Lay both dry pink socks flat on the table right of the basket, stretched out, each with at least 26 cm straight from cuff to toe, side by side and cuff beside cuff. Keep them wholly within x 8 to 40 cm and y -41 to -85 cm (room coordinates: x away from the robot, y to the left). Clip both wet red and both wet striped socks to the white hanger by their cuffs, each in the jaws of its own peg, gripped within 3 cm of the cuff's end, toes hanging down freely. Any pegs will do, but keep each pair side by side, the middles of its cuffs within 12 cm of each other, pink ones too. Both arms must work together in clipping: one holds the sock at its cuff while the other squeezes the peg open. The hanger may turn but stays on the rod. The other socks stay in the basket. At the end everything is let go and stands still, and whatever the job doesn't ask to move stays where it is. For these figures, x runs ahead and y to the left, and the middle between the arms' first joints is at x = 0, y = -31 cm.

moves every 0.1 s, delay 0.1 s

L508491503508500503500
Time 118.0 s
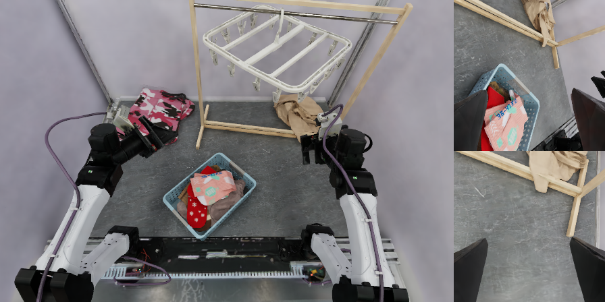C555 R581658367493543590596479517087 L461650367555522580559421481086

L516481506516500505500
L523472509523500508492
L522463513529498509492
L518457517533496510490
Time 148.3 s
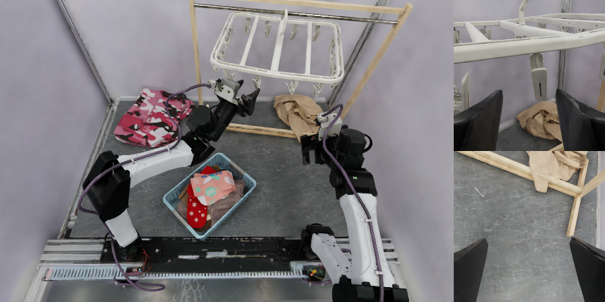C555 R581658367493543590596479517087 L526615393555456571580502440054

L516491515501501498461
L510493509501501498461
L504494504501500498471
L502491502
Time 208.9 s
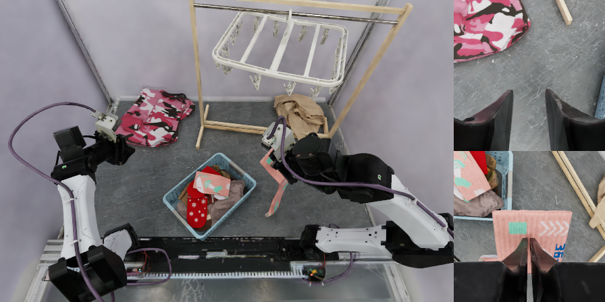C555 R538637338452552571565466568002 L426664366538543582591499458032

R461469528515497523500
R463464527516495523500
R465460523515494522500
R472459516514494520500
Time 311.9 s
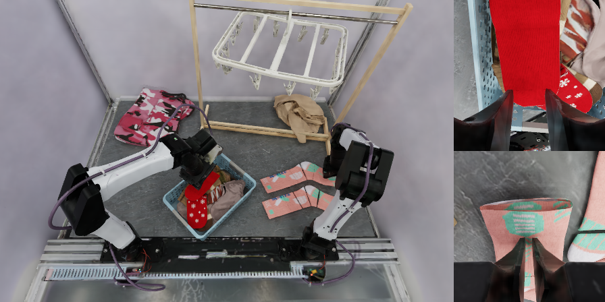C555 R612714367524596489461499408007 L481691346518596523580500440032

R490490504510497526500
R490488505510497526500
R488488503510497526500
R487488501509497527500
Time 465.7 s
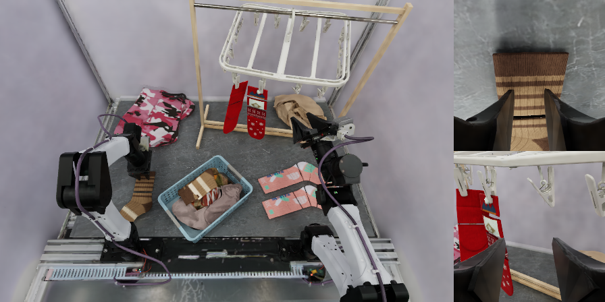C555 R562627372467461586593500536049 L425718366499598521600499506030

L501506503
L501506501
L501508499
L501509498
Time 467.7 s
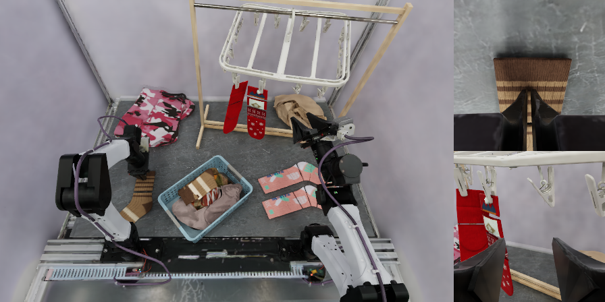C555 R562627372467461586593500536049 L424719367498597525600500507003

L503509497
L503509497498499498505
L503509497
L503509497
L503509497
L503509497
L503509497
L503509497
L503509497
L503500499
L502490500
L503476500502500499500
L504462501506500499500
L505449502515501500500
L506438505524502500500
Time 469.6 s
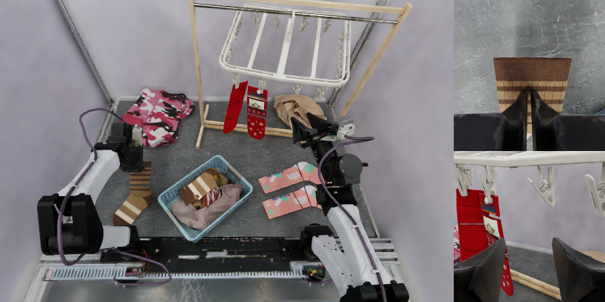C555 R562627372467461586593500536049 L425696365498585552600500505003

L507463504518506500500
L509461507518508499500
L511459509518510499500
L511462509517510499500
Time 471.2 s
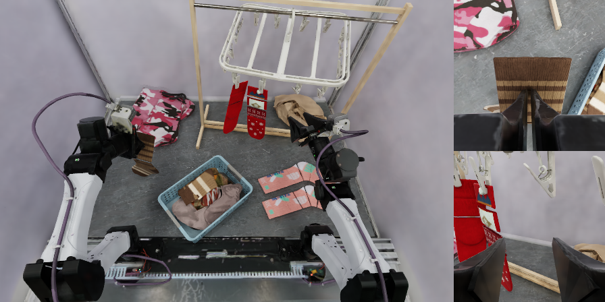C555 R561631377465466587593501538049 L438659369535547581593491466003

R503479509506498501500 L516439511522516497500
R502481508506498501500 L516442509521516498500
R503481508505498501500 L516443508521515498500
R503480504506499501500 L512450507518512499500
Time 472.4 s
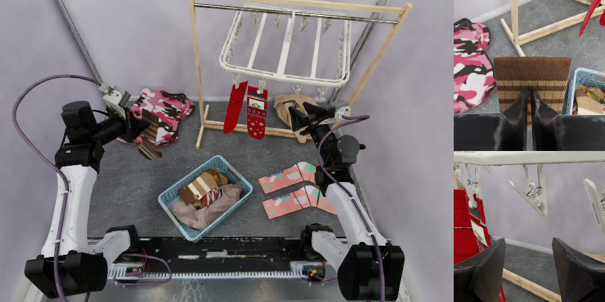C555 R562629385462465585591501542049 L446640374557523579582494443003

R504486502504500501500 L504466501512505500500
R504485501505501501500 L504468500511504500500
R504486499504501500500 L503471500510503500500
R504486498504501500500 L502474499509503500500
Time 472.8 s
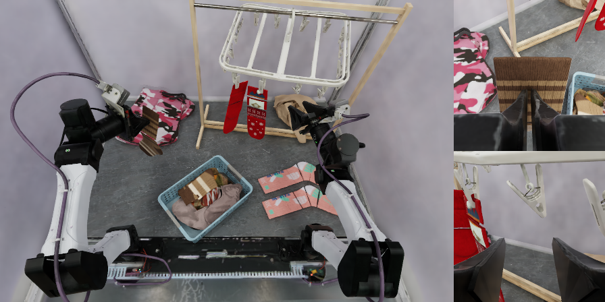C555 R562629385461465585591502542049 L446637374559521578580495440003

R504486498504501500500 L501475499508503500500
R504487499504501500500 L501476499507502500500
R504489499504501500500 L501476499507502500500
R502493499 L502478499507502500500
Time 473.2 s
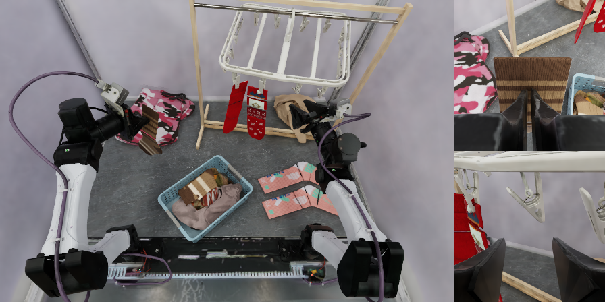C555 R562626385462463585591500541049 L446635374560518578580497439003

R501496499 L501486499505501500500
L500495499
hold
hold
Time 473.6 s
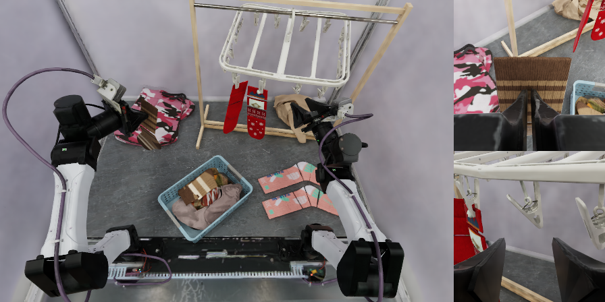C555 R562625385462462584591500541049 L447631374561515578579500438003

hold
hold
hold
hold
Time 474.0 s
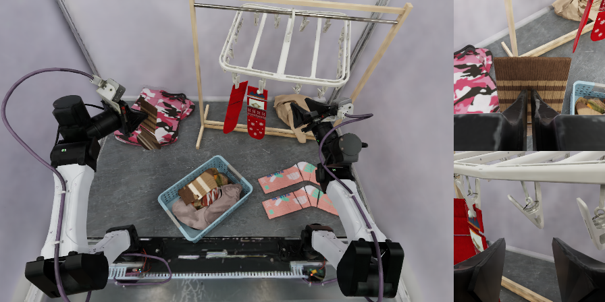C555 R562625385461461584591499542049 L447630374561514578579500438003

L500502501
L500502501
L515502501500502499500
L530503500501504498500
L543503500502505497500
L534505501501503498500
L530505504501500497500
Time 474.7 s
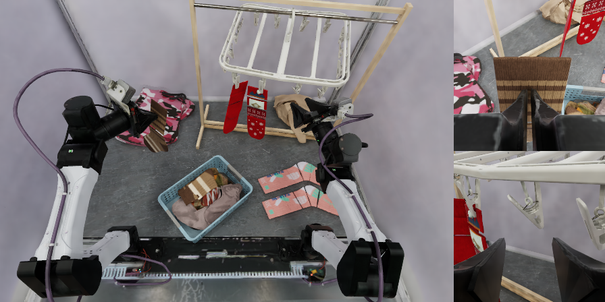C555 R562625385461461584591500542049 L459630372568512572573500431003

L530505507502499497500
L538508507502500497500
L532507505502501497500
L529505508502499497500
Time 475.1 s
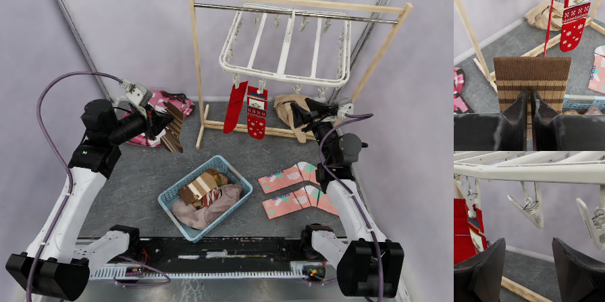C555 R562625385461461584591500542049 L470631370572509569569499428003

L530505510502499497500
L539506509502500497500
L533508507502501498500
L531507508502500497500
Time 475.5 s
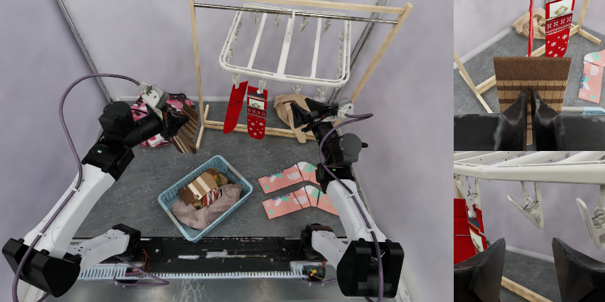C555 R562625385461461584591500542049 L482631370575506565566499425003

L532505508503499497500
L541504507504501496500
L534505505503501497500
L532505506503500497500
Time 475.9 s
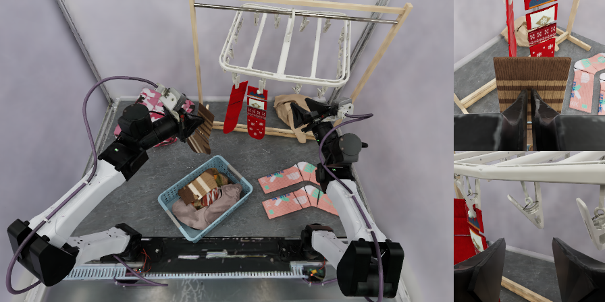C555 R562625385461461584591500542049 L493632370578502562562499422003

L533503506503500496500
L542503505504502496500
L535503504503502497500
L534501505504501496500
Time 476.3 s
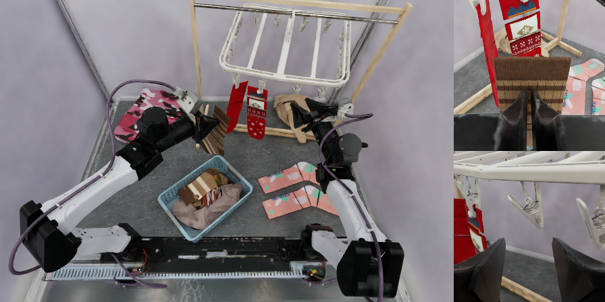C555 R562625385461461584591500542049 L503634370580500560560499420003

L534494505505501495500
L542491503506502494500
L536491502505502495500
L535488504506501494500
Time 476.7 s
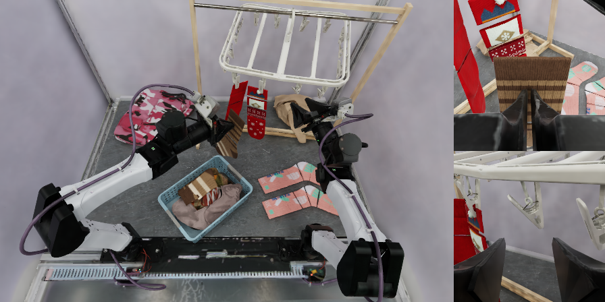C555 R562625385461461584591500542049 L516638370583499555555499417003

L535485506507501493500
L543483506507502492500
L534487504506502493500
L533491507505501494500
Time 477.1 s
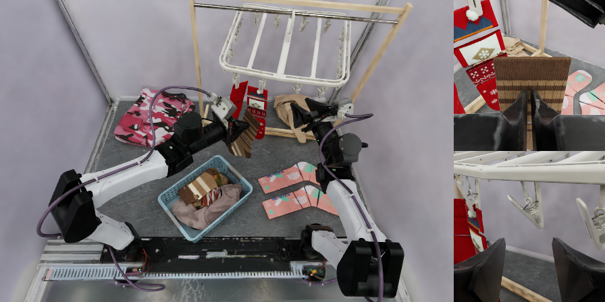C555 R562625385461461584591500542049 L526637371585495553553499415003

L533491511506500493500
L538489514506500492500
L541496518506500493500
L541500519505499493500
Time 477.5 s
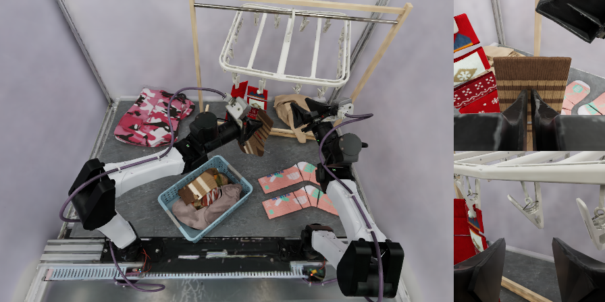C555 R562625385461461584591500542049 L538639374586491550551500414003

L535496520505499493500
L535495521506498492500
L535495521506499492500
L533494519505498492500
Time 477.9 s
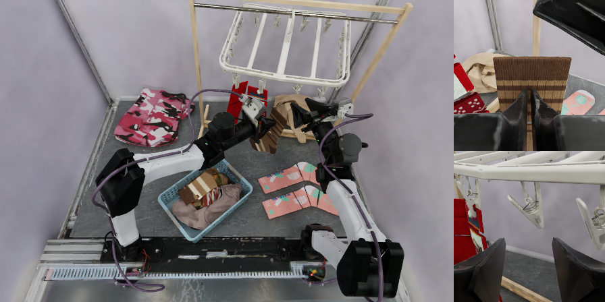C555 R562625385461461584591500542049 L549642381585486550551500414003

L526496522504499493500
L518495523504499494500
L512492523504499494500
L508491517503499495500
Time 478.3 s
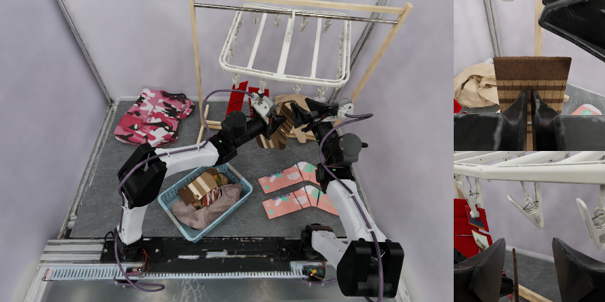C555 R562625385461461584591500542049 L557644387585482550551500414003

L500492516502499497500
L496492514502500498500
L495491513
L495494512
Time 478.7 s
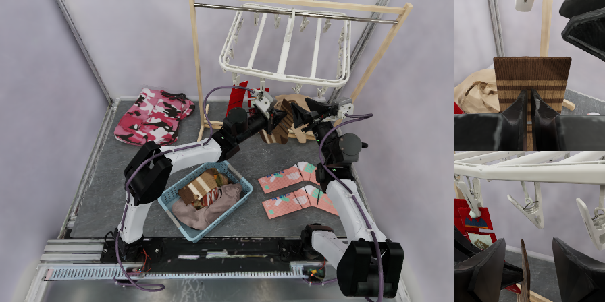C555 R562625385461461584591500542049 L556642392584479551552500415003

L497498511
L499501509
L499501509
L499501508
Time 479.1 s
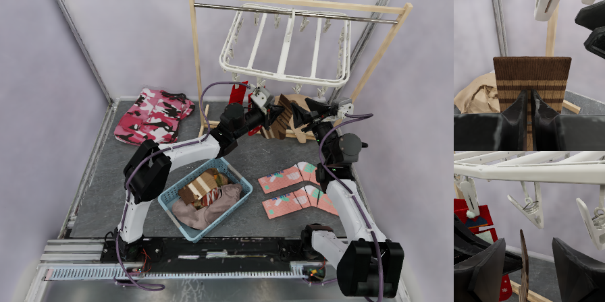C555 R562625385461461584591500542049 L555641395584478550552501414003

L499500506
L501500504
L502501503
L502502502
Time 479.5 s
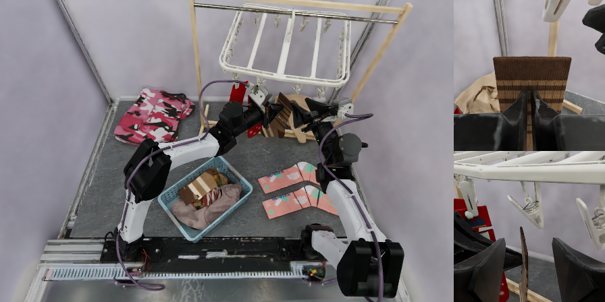C555 R562625385461461584591500542049 L554641396584478550552501414003

L502503502
L502503502
L501503502
hold
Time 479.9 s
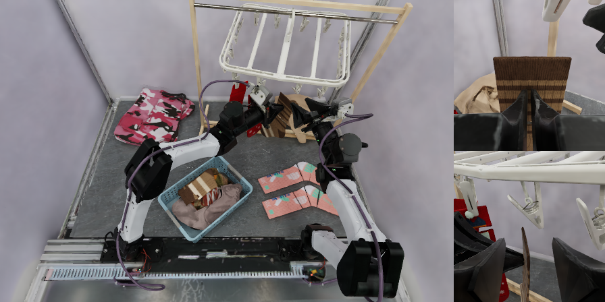C555 R562625385461461584591500542049 L555641396584478550551501414003

hold
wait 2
R495496507499499500500
R490492514499497500500
R486488521499496500500
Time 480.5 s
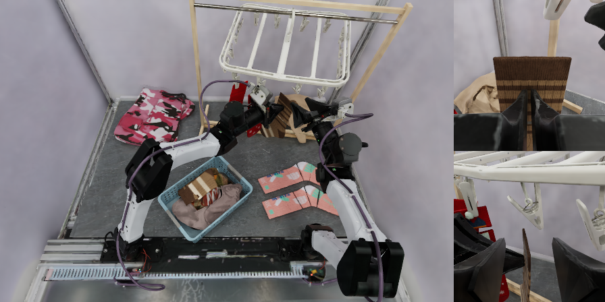C555 R562623386461461584591499542049 L555642397584478550551500414003

R482489523499496500500
R481491521499496500500
R483491519
R489494513
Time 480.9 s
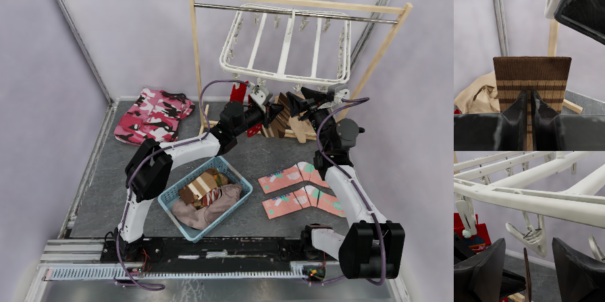C555 R558620394458462582589500546049 L555642397584478550551500414003

R490496512
R491497511
R491496512
R492498511
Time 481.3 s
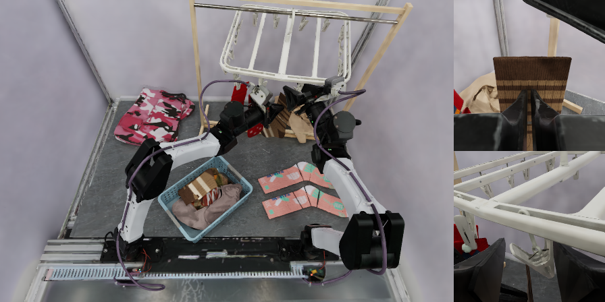C555 R556618397458462582589501546049 L555642397584478550551500414003

R494500507
R495501503
R496501501500500499460
R496500501501500499460
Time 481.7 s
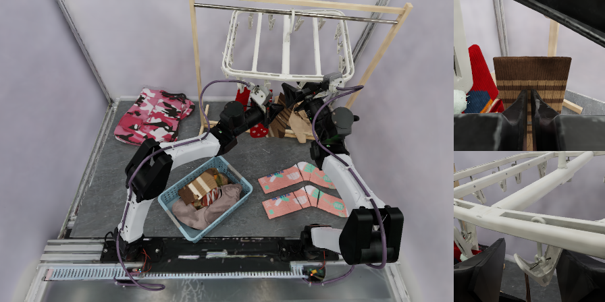C555 R556618399458462583589501545040 L555642397584478550551500414003

R495500501501500499460
R492503499500498498479
R493503499500498498479
R494502499500498498479
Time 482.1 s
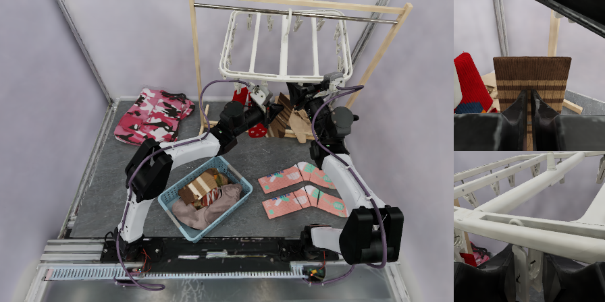C555 R557617399461461583590502543021 L555642397584478550551500414003

R493503499500492498490 L499497499
R493502499500487499490 L498494499
R493502498500487499490 L498494499
R494500496501489499490 L497490499
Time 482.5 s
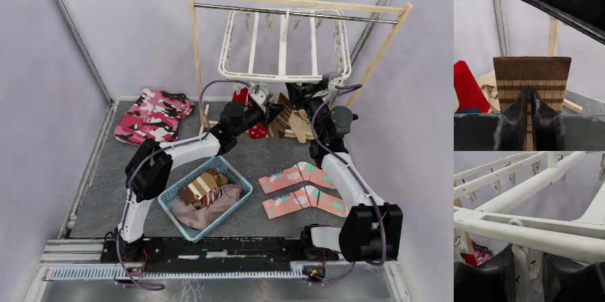C555 R556619401457463582588502547021 L555642397584479550551500414003

R495497493501492500490 L496486498
R494496492502493499490 L496485498
R495497493501494499490 L496486498
R495498493501494499490 L496486498
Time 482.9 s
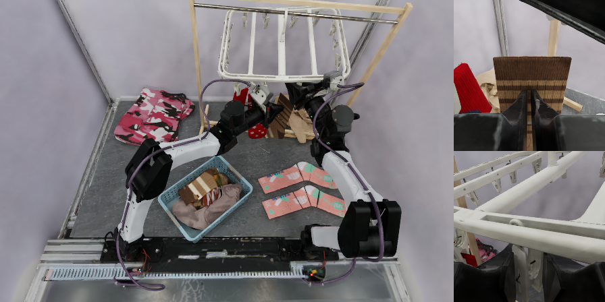C555 R556618400456462581587502549021 L555643397584480550551500414003

R495498494501495499490 L496485498
R495499495501496499490 L496485497
R496500496501497499490 L496485497
R497500497 L496485497
